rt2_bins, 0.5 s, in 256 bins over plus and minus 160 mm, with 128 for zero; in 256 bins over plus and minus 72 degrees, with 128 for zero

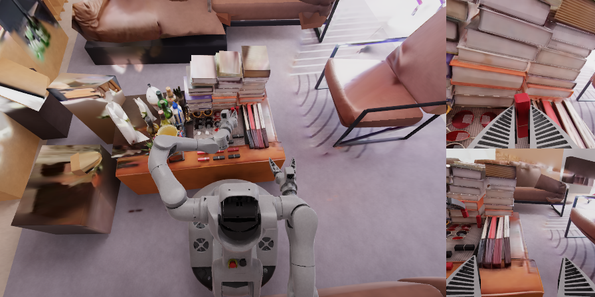R 342 -277 203, 93 -4 -36, -3 -100 4, 119. L 706 -22 159, 87 -24 -43, -13 -96 27, 18. Camera -192 44 1383, 46 0 -89, -2 -100 -1

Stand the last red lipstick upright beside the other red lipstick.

0 128 128 128 128 128 128 4 158 109 61 150 113 109 231
